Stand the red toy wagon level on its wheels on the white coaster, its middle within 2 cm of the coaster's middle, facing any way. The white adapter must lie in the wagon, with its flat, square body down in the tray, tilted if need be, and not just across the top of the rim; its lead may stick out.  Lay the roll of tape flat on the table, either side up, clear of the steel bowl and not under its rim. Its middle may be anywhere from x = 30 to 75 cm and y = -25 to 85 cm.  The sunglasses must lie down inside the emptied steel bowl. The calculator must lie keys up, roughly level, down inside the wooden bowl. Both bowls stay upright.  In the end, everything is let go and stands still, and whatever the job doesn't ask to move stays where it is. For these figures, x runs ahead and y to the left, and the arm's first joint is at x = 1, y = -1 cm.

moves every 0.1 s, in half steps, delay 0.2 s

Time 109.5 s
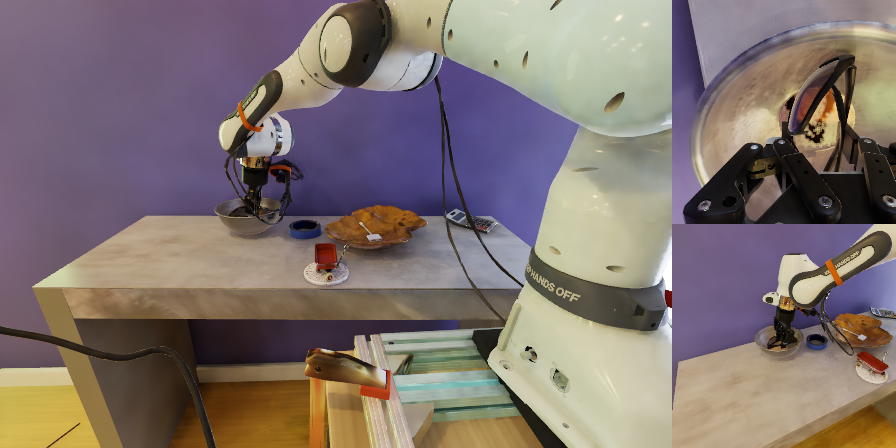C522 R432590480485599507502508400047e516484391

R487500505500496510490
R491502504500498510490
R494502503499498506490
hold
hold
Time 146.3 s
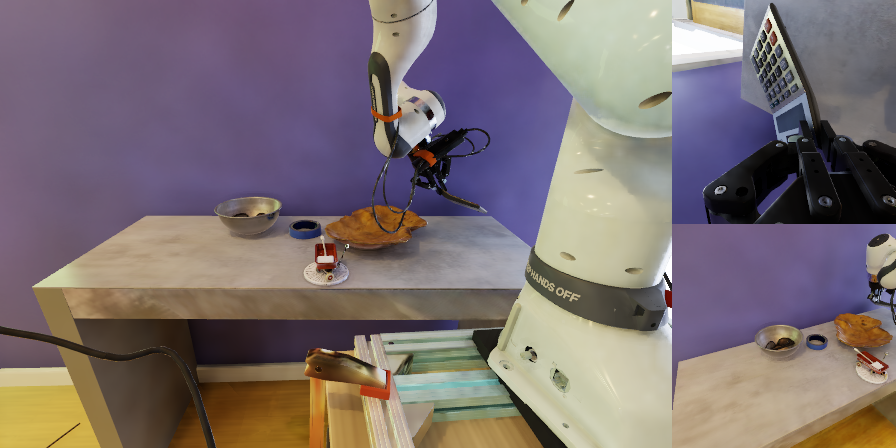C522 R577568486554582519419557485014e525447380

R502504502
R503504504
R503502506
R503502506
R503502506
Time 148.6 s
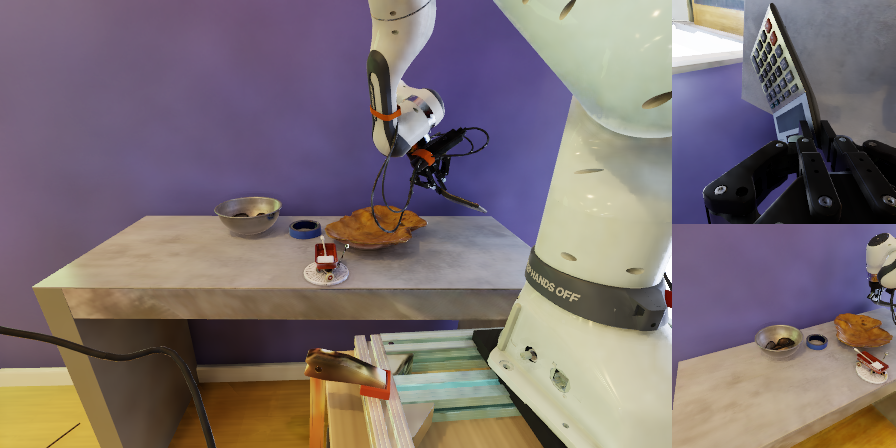C522 R576567485555581520419558487014e524447378

R424498461508506490490
R425504457506508491490
R449504465503506493490
R449504465503508493490
R444506463505508493490
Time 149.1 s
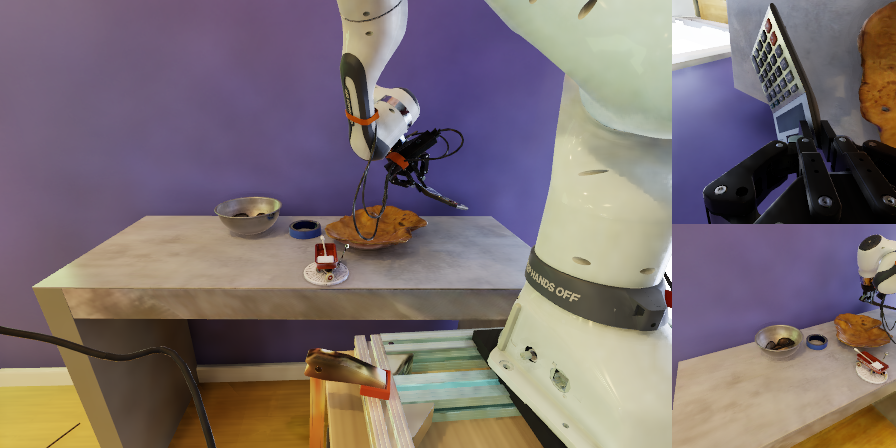C522 R560565483559577526422562494014e514449369

R432506462507510493490
R445504467505508493490
R439504469505508493490
R435506469506510491490
R427506469506510491490
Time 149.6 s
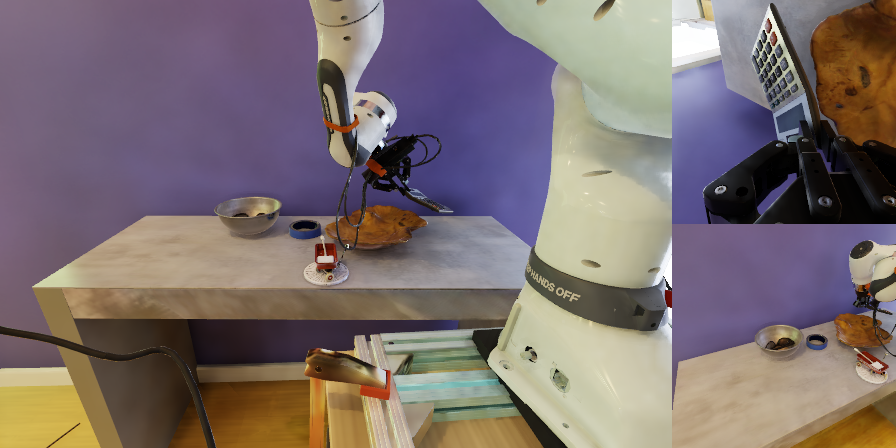C522 R547566478561574528423564499014e508452362

R444504474505510493490
R440506474507510493490
R438506473506510491490
R427506471508510490490
R442506474504508491490
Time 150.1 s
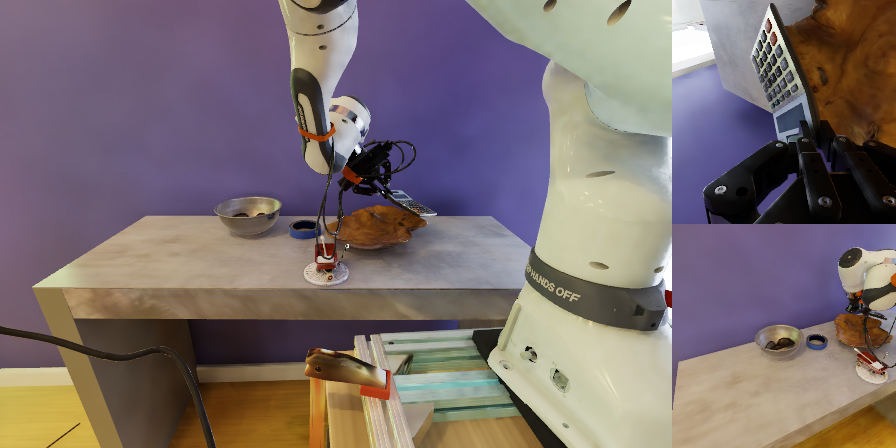C522 R533567474565570530426567505014e502456356

R438510471506508491490
R435512469506510491490
R425512467507512493490
R442512472505510493490
R438516473505510493490
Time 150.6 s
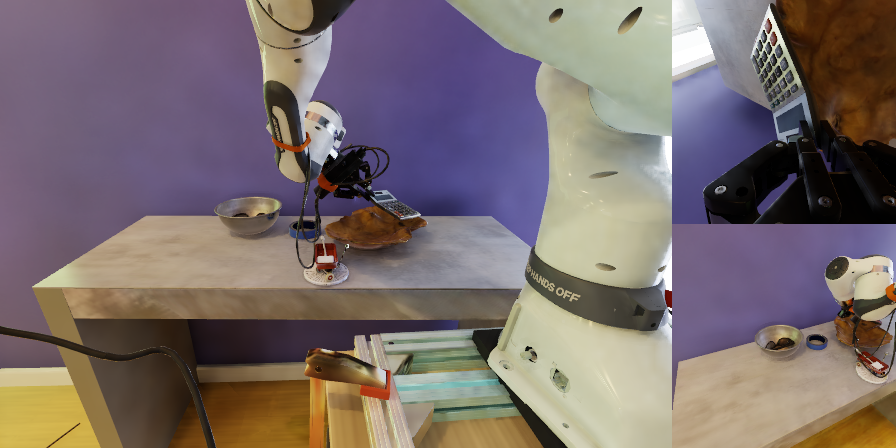C522 R520568470569565532429569512014e497462350

R440518472505510493490
R438520471505510493490
R455518476503510493490
R470528479501508494490
R483536483499508496490
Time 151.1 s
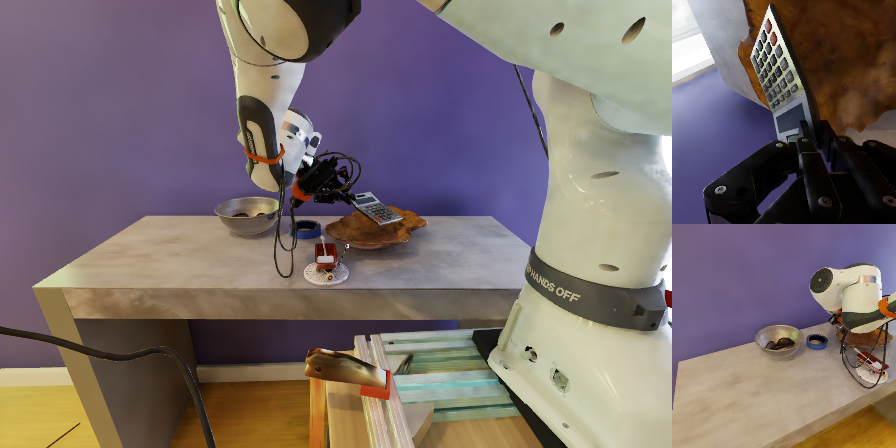C522 R507569466572561534432571519014e494468346

R489540486497506496490
R492538487496506499490
R496530489496506499490
R500526490494508499490
R502524489494508499490
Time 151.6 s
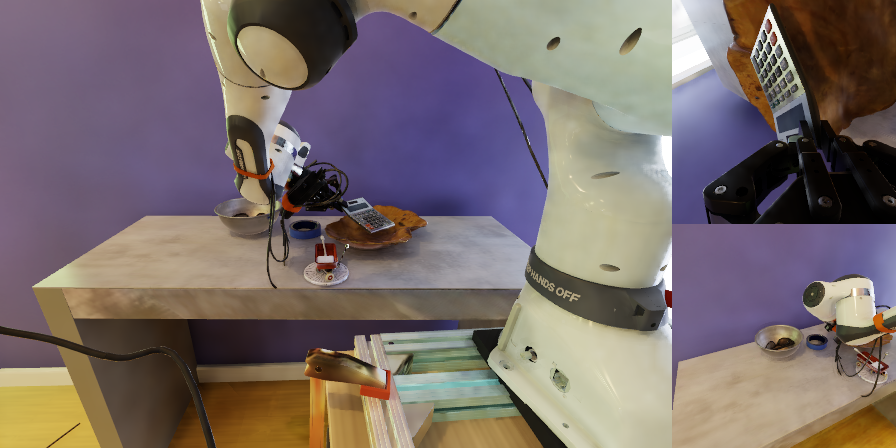C522 R502574465573558535433572521014e492474346

R504526491494508501490
R504528491494506501490
R506530489494506501490
R504524489494506501490
R504520489494506501490
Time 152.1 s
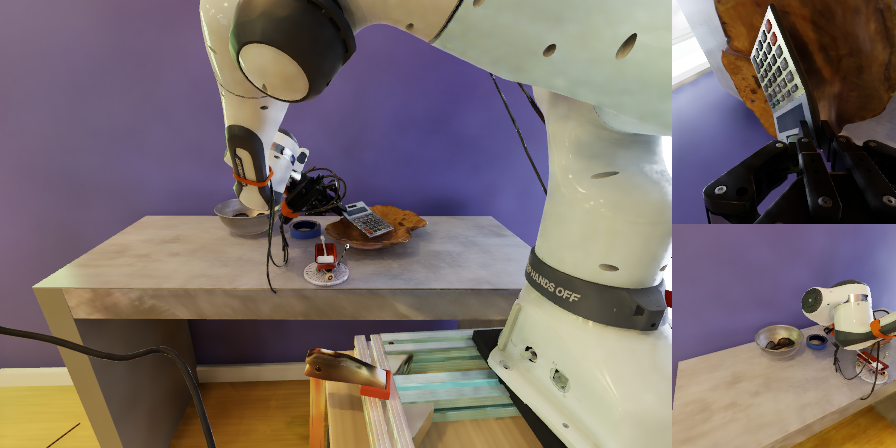C522 R502577465574557535434572522014e491477346

R502514491494506503490
R502512491492506503490
R504510491492506503490
R504510491492506503490
R504508491494504501490
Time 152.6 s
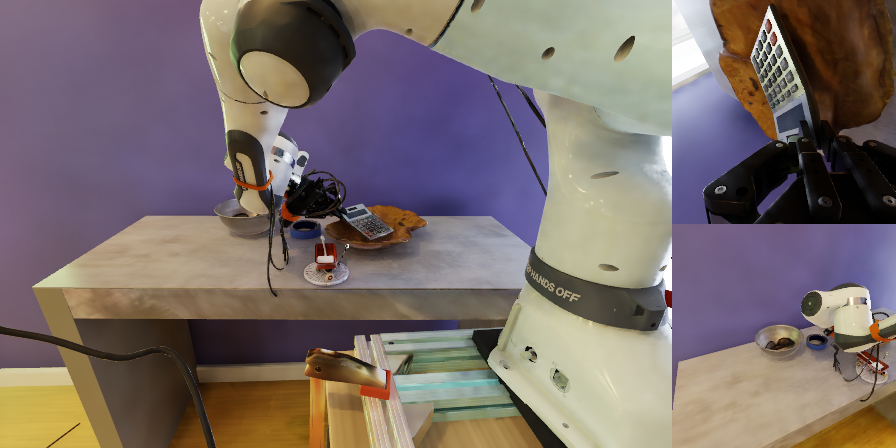C522 R502579465574557535434572522014e491478347

R502504491494504501490
R501500492
R499498492
R499498494
R499498496
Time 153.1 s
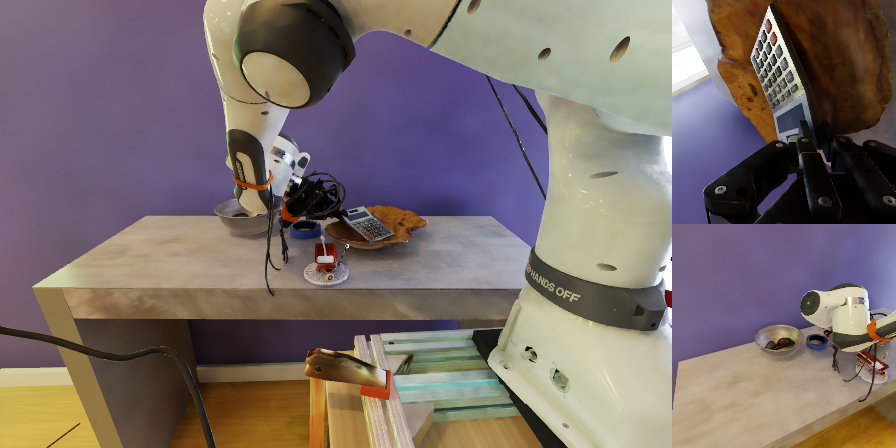C522 R502580464575558532434572523014e491478348

R499498496
hold
hold
hold
hold
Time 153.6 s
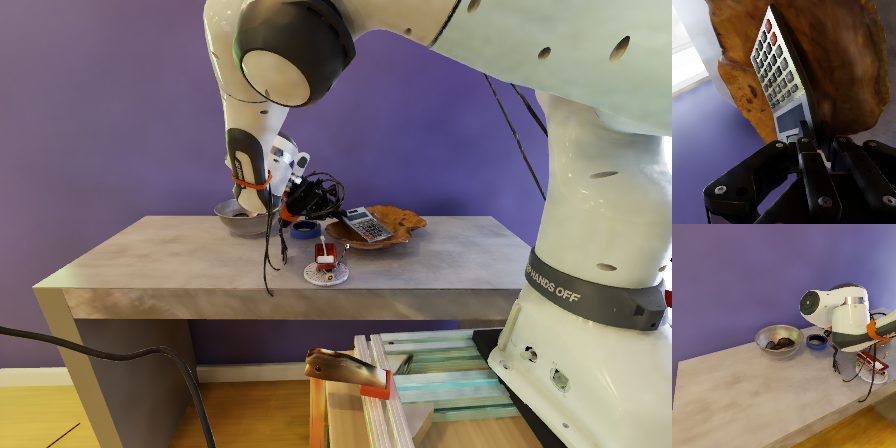C522 R502580464575559531434572522014e491478348

hold
hold
hold
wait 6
R500498500500498500515
R500498500500498500515
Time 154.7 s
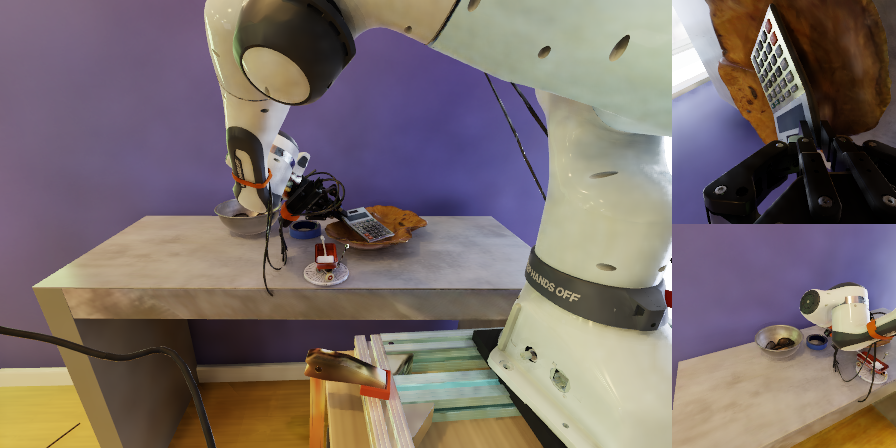C522 R502580463575559531434572522014e491478348

R500498500500498500515
R500500502502498500505
hold
hold
hold
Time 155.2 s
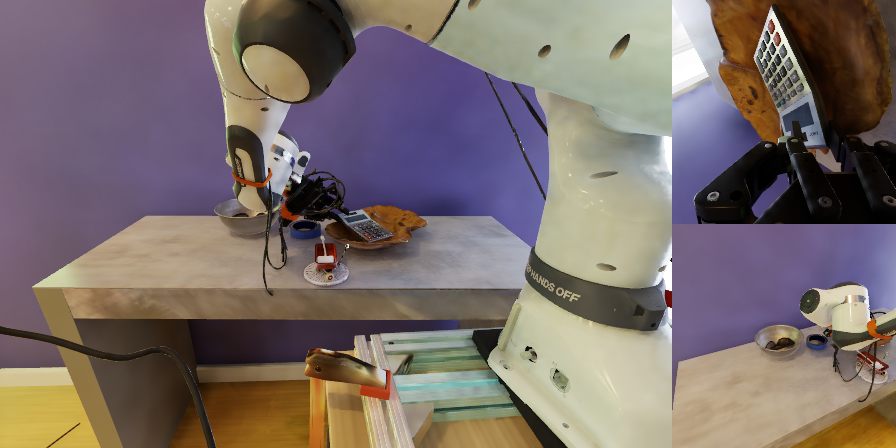C522 R502580463575559530434572521028e491477348

hold
R501500504
R501498504
R501498504
R501504504
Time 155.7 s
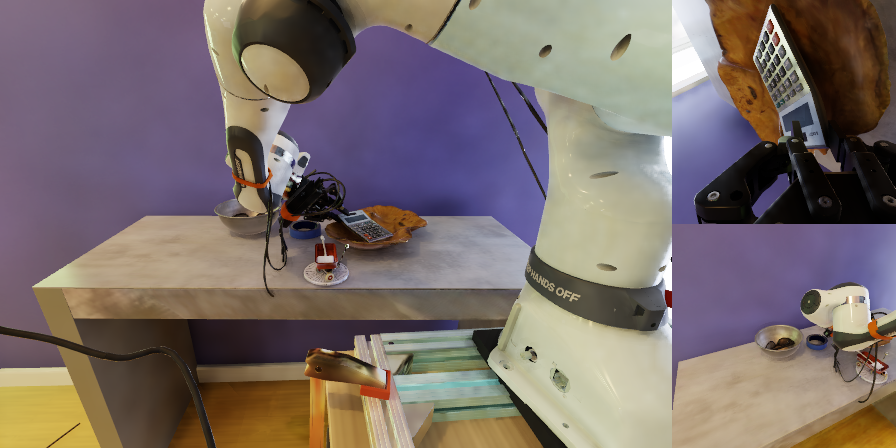C522 R502580463574559531434572521028e491477348

R500508502
R494506499
R485504497
R476496492
R470490489
R454456482
R441422476
R440388474
R442368474
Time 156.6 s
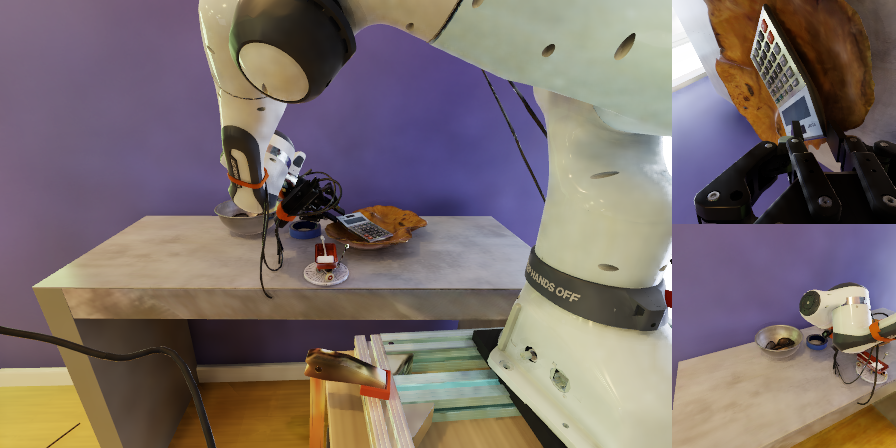C522 R498578462574559533433572520028e491476346

R451362475498506500500
R457364475496506501500
R472406481494504499500
R483448487494502499500
R492480491493502497500
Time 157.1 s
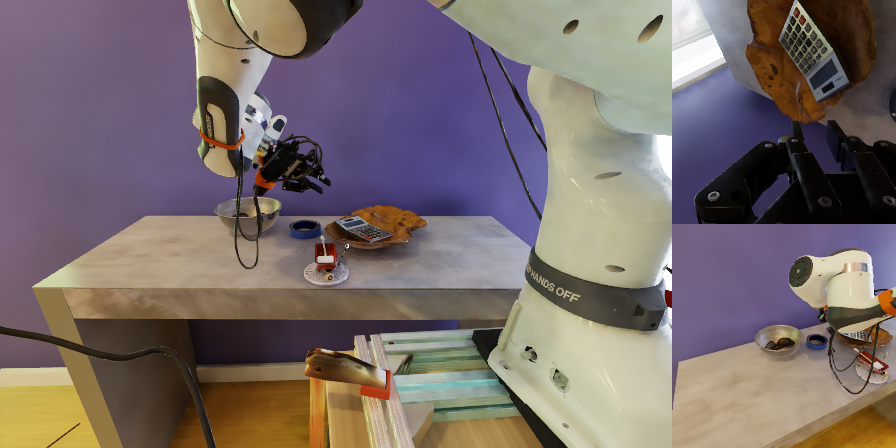C522 R489555459574558534434571523028e493467341

R497496494
R497498496
R497500496
R494500499
R492500501
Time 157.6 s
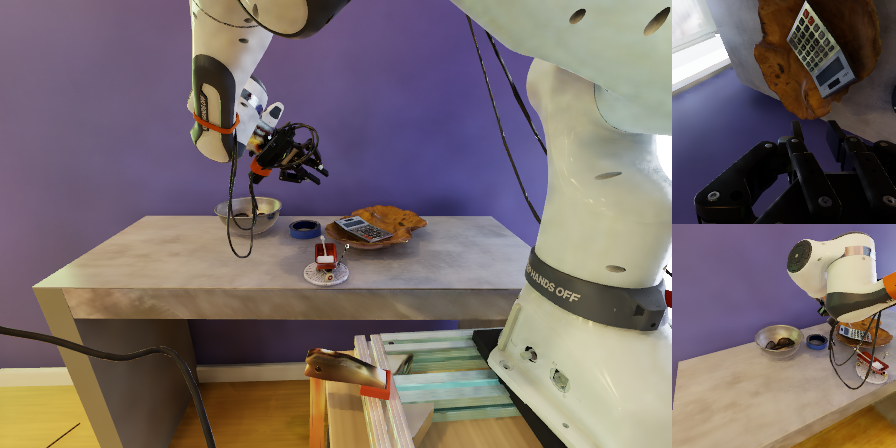C522 R488551457574559532433571522028e494463340

R493502505
R497502507
R499504506
R501504504
hold
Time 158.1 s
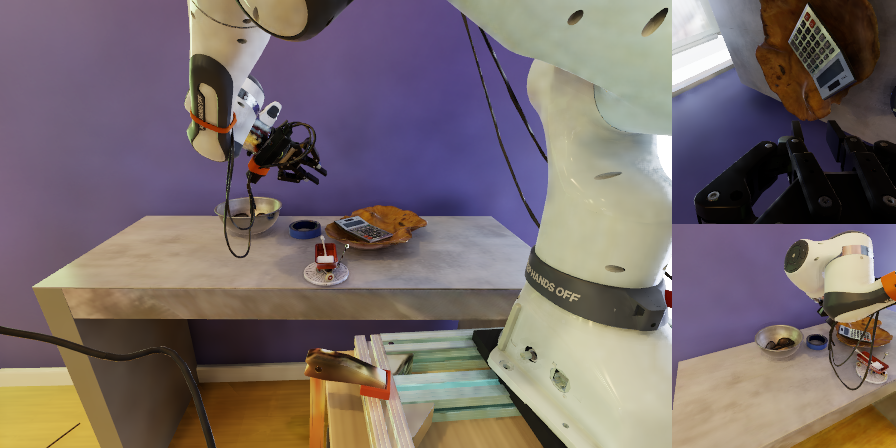C522 R487550457575559531434572521028e494464341

hold
hold
hold
hold
hold
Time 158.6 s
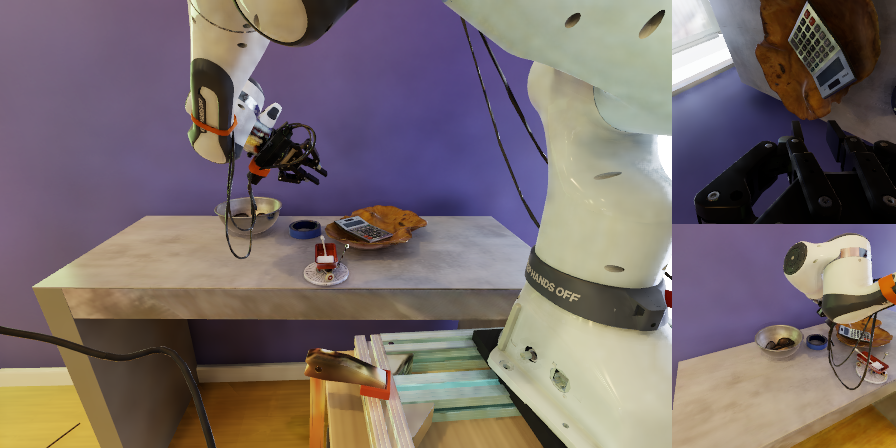C522 R487551458575558531435573521028e494465341

hold
hold
hold
hold
hold
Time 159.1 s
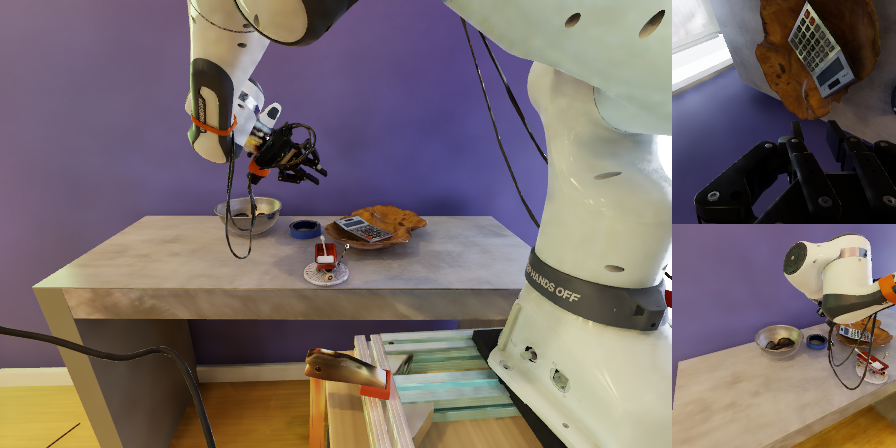C522 R487551458575558531435573521028e494465341

hold
hold
hold
hold
hold
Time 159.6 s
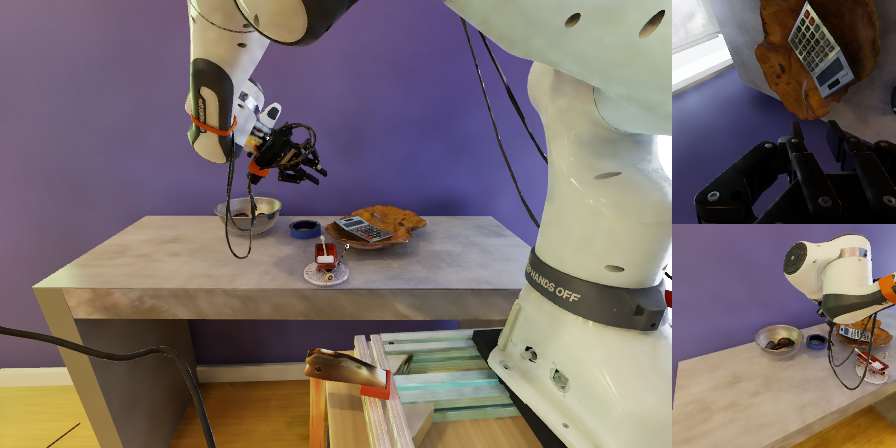C522 R487551458575558531435573521028e494465341

done
